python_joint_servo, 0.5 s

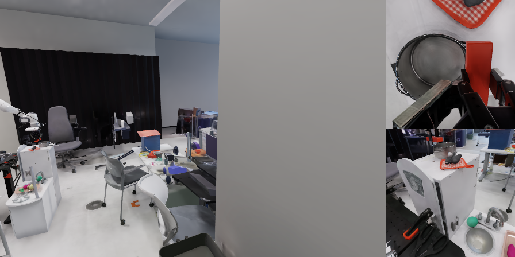R joints 17 12 -14 -122 6 135 -80, 572 40 96, 2 1 -100, -98 19 -1, 29. Camera 1527 -2984 790, 36 91 -22, 93 -36 0
arm.servo_j([0.296, 0.217, -0.239, -2.124, 0.099, 2.351, -1.392])
arm.gripper.move(0.029)

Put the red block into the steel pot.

arm.servo_j([0.257, 0.386, -0.217, -1.850, 0.100, 2.223, -1.511])
arm.gripper.move(0.000)
